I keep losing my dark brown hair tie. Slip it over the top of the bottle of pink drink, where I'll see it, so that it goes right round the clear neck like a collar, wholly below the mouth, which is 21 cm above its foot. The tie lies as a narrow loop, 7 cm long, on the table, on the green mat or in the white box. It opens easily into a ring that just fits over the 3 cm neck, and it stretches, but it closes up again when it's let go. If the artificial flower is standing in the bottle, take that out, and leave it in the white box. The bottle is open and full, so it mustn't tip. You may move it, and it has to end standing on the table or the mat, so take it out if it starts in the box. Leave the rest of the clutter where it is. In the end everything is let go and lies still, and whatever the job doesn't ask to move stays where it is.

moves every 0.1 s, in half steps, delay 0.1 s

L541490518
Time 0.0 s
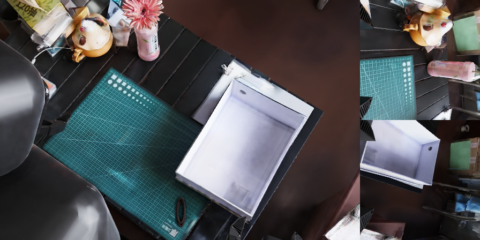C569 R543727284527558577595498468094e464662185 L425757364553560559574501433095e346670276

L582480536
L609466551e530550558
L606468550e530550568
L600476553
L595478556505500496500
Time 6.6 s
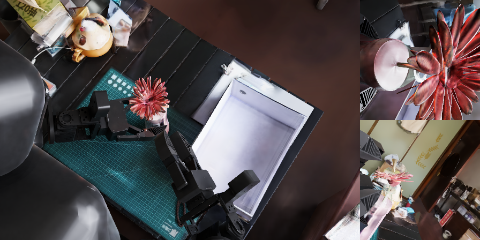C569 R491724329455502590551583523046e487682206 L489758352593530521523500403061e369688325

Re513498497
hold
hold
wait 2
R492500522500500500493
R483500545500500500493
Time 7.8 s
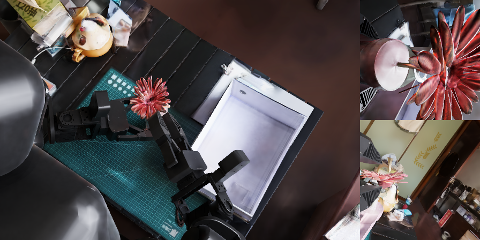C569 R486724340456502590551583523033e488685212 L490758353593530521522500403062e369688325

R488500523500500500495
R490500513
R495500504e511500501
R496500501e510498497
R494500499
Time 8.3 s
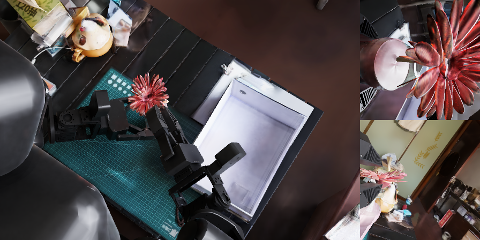C569 R485724343456502590551583523028e490686214 L490758353593530522523500403062e369688325

R496500501
hold
hold
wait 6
R500500500500500500473
R500500500500500500473
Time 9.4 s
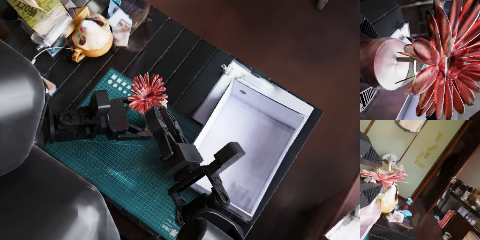C569 R484724344456502590551583523024e491686214 L489758353593530522523500403062e369688325

R500500500500500500481
R504500499
R504500499
R504500499
hold
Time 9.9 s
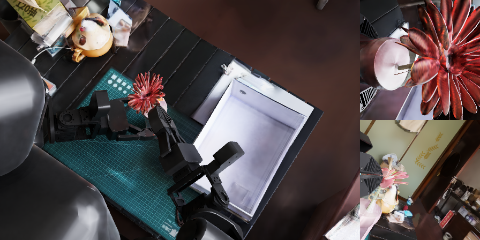C569 R484724344455502589551583523000e491686214 L490758353593530521523500403061e369688325

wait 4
R500500500500500500540
R500500500500500500540
R500500500500500500534
R500500500500500500515
hold
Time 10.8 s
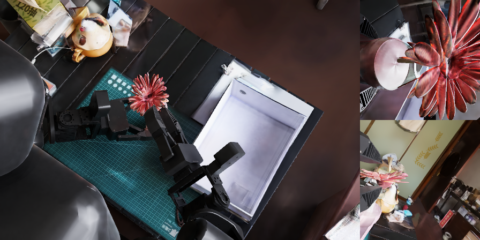C569 R484724343456502590551583523038e491686214 L490758353593530521523500403061e369688325

hold
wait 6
R498504507
R495508512
R490512516500500500492
R491512515500500500492
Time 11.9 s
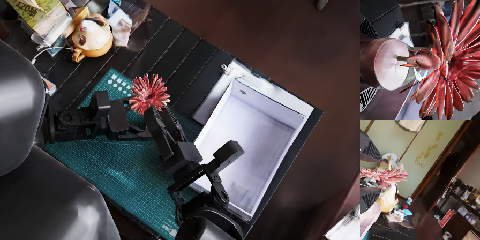C569 R484725344456502590551583523040e490686215 L490758353593530521522500403061e369688325

R495508509500500500494e515502509
R498502504e518500503
R498504501
hold
hold
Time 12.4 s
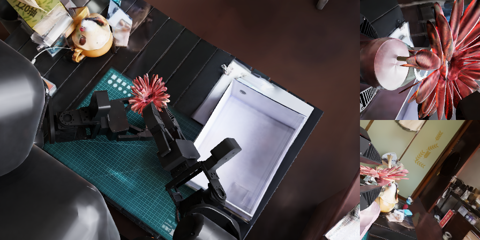C569 R483726346456502590551583523033e492687217 L490758353593530521522500403061e369688325

R500502500500500500467
R500500500500500500467
R500502500500500500477
R508506501499500498482
R508504501499500498483
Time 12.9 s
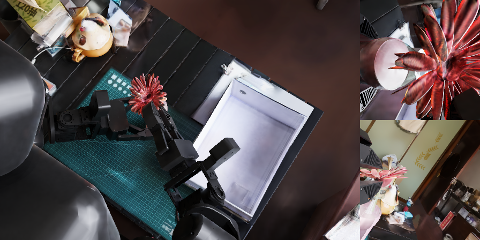C569 R482726346455501589550583524019e492687217 L490758353593530522523500403061e369688325

R508504501499502498483
R508504501
R508504501
R507504502
R507504502
R508504501
R508504501
R508504501
R507504502
R507504502
R508504501
R508504501
R507504502
R507504502
R503496500
R497486500
R496474498
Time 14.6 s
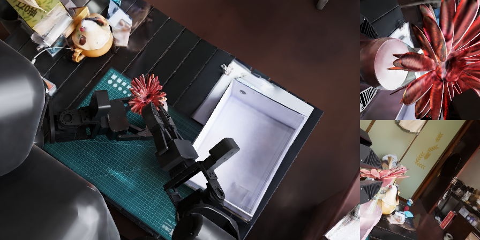C569 R482726346455502589550583523018e492686216 L490758353593530522523500403061e369688325

R494462499
R496454501504500499485e514492483
R498452501504500499486e517490483
R501466502503500497488
R504480505504502499490
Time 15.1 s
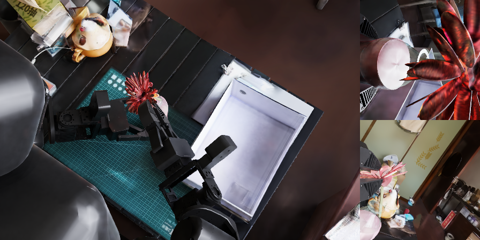C569 R479720345455503589550583523009e493685213 L490758353593530521523500403062e369688325

R508490504504502499494
R507490505503502500494
R507492505502502499495
R507492505
R505492503
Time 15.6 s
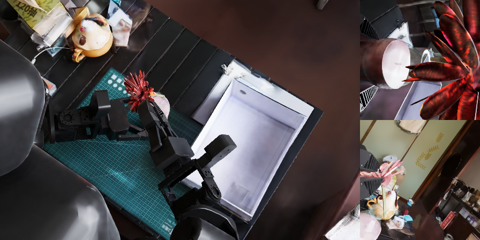C569 R479719345455503589551583523007e494684212 L490758353593530521523500403061e369688325

R505492503
R505494503
R504498502
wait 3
R496478498
R488454495
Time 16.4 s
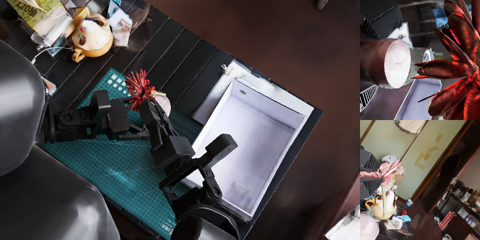C569 R480717345456502590551583523006e493684212 L490758353593530522523500403061e369688325

R505454491494506505495
R519480482483514511495
R549502478471524516496
R568510478465532521496
R579512479465536521496
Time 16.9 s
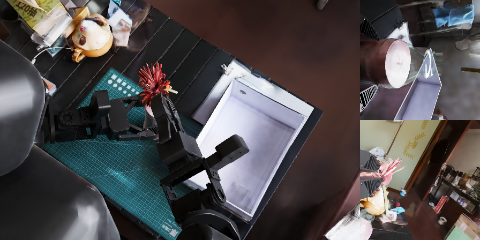C569 R490709344470511595546589504006e491682206 L490758353593530521522500403061e369688325

R578512478465536521496
R574520480465534521496
R573524482465534521496e494500499
R570536481465536521496e504502505
R569544483464534519496
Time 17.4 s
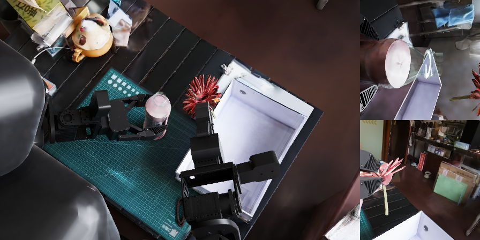C569 R510713340497536593525591466006e484681205 L490758353593530521522500403061e369688325

R561558486465534521496
R565568488468536521496
R560580487467536522496e517518540
R556582490465536521496e534518545
R541592493471524516496
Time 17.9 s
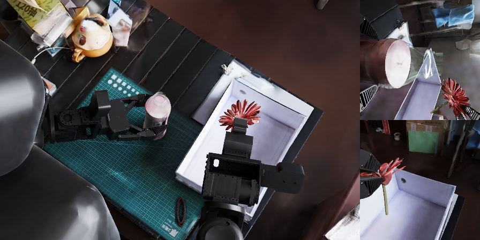C569 R533729336520567572487574435006e484686214 L490758353593530521522500403061e369688325

R530598499479518515496
R519614495486510509496
R507618502e540500514
R493600495496496501496e546496499
R491568495494494499496
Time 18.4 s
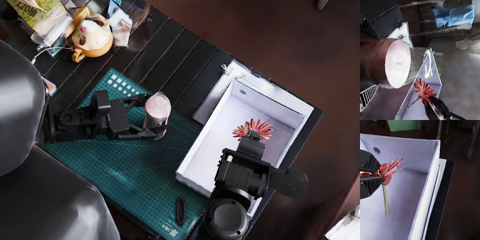C569 R541753335523576561473566430006e490689223 L490758353593530521522500403061e369688325

R486544499
R487540497
R486526496e516496497
R485514497e513496494
R487508497
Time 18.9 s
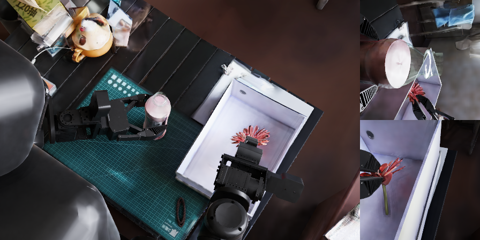C569 R541761335523576561473565429006e494688224 L490758353593530521522500403061e369688325

R487506500
R489506499
R489508499
R490506498
R495506497
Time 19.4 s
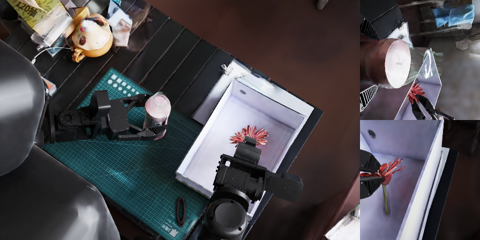C569 R540761335522576561474565428006e495688223 L490758353593530521522500403061e369688325

R497504497
hold
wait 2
R500500500500500500514 L497500500500500497490
R500500500500500500513 L494500499501500494490
R500500500500500500528 L493500498502498493490
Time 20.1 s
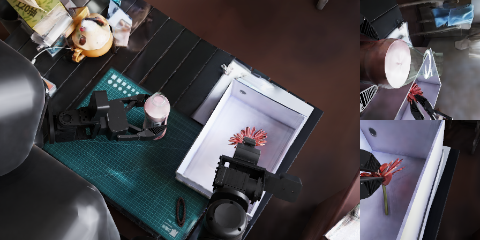C569 R540762335522577560474564428010e495688223 L489758353593529521522500403061e369688324

R500500500500500500521e516496494 L493500498502498493490
R498460494500500500516e517490476 L494500499502500493490
R497416490500500500507 L494500499504500492490
R493392488 L494500499504500492490
R493390482 L494498502502500493490
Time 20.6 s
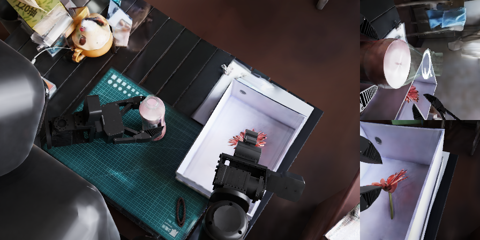C569 R539752333522577560474563427036e497686218 L488758352595522522523500403061e372689322

R484408474499492496500 L494498502502500493490
R476426468492484491500 L494498502502500490490
R472452463482468484500 L498498504502500493490
R472464469477456475500 L501500504
R471478464473450473500 L501500504
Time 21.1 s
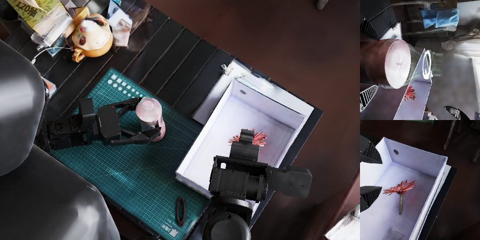C569 R534734325519581556493558419036e502681209 L486757351596516522523499403061e376690321

R460484463473450473500 L499500506
R463484461473450473500 L499500506501500502515
R457486460471450474500 L499500506501500502515
R461490462473450473500 L499498506500500500516
R460492463473450473500 L505484509502498496509
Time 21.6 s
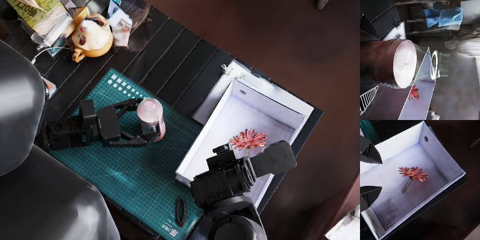C569 R526731315518589542538534414036e517672205 L486760351596519522522499402069e376690321

R461498462471450474500 L506486511
R462500466473450473500 L505490506
R452514457475446485500 L503496503
R437524448475444497500
R435542442474444506500
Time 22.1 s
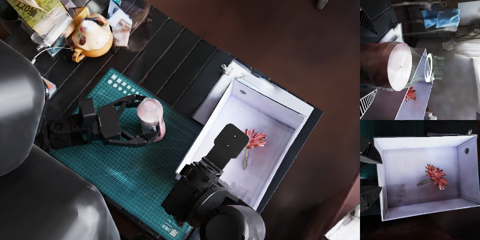C569 R514733303520594528581500441036e528667209 L486758351596517522523500403078e376690321

R433556441475444510500
R443570446473444512500
R449576454473444512500
R464586472478462508500
R479596484484480503500
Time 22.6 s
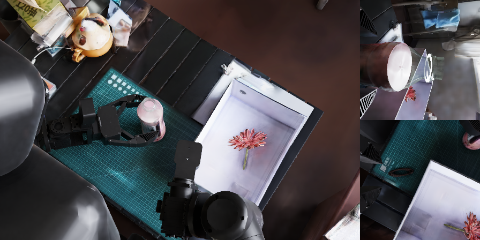C569 R500749290502599511599499488036e532668217 L486758352596517522523500403078e376690321

R488606492484486503500
R496610498483486501500
R501566502490492500500
R499520498
hold
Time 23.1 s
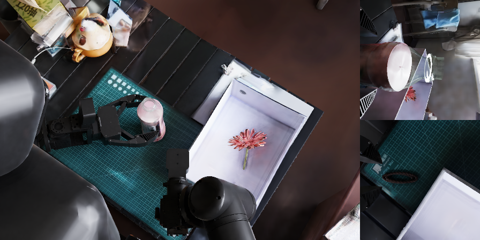C569 R498771289500600500600500500036e527676228 L486758352596517523523500403078e376690321

hold
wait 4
R501516502
R503534503
R503542503500496500500
R501540504
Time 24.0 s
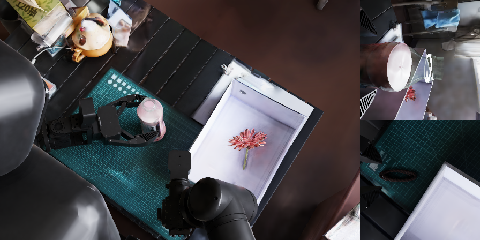C569 R499775289500600500600500500036e527677229 L486758352596517523523500403078e376690321

R500530503
R497522503
R497514503
R497510503
R498506501
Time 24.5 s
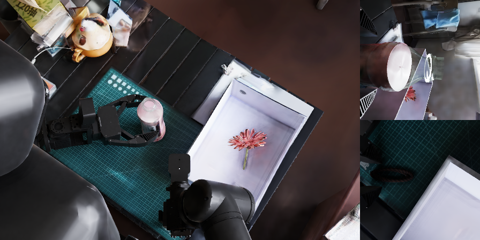C569 R499781289500600500600500501036e526678231 L486758352596517523523500403078e376690321

R497502503
hold
hold
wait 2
R498500501500500500464
R500500500500500500464
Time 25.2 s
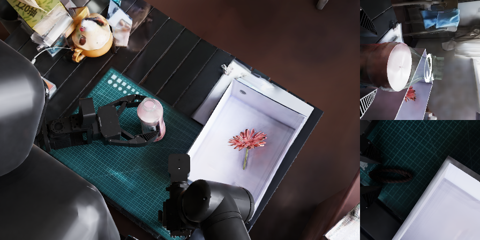C569 R499782290500600500600500501036e526678232 L486758352596517523523500403078e376690321

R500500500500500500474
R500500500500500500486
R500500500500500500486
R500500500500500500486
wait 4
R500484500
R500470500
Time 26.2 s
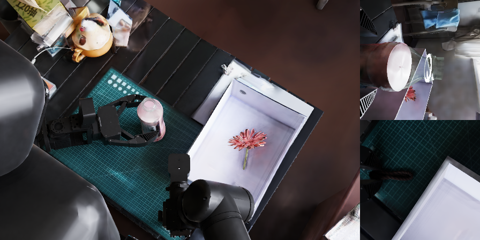C569 R499782290500600500600500501015e526678232 L486758352596517523523500403078e376690321

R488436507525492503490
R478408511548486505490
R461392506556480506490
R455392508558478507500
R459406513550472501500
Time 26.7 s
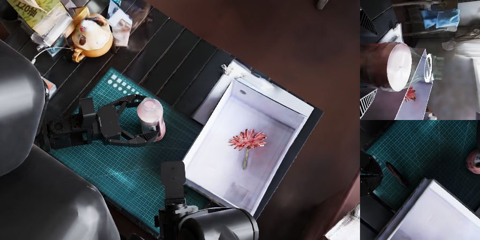C569 R496762294497594533599499511000e534665215 L486758352596517523523500403078e376690321

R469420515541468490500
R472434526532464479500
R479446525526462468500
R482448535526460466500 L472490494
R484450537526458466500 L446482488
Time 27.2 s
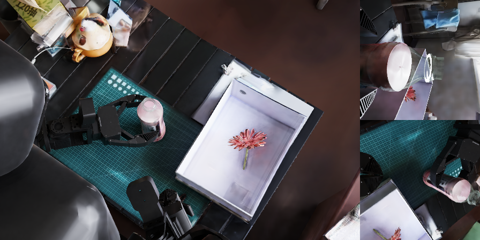C569 R491744301498579562589473538000e539654208 L486757352596516523523500403078e374690321

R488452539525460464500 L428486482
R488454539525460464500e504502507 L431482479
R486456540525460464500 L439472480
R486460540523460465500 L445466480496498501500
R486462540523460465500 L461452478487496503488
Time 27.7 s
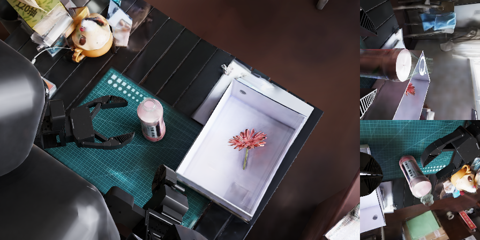C569 R489731313496562578555436554000e540654210 L471751348596517523523500403078e357684321

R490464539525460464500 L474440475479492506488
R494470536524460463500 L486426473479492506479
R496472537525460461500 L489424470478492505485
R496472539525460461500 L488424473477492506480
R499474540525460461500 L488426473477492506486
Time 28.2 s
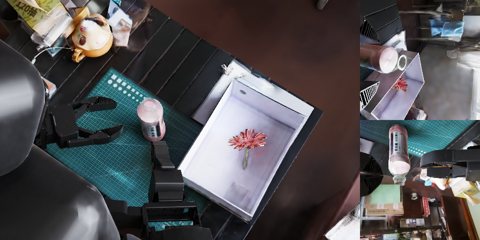C569 R486722323485546587515414548000e543652214 L465737344593525527530487406059e341673324

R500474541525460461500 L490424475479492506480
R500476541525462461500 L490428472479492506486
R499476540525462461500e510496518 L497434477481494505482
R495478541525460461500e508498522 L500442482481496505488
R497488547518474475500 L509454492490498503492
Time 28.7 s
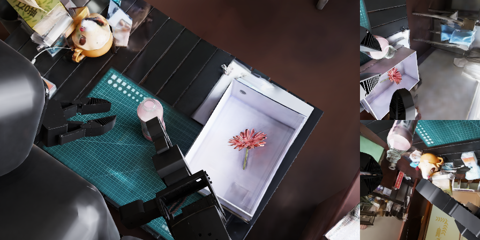C569 R484714334464533587465408520000e547650220 L463718339589537528540471413031e332660331

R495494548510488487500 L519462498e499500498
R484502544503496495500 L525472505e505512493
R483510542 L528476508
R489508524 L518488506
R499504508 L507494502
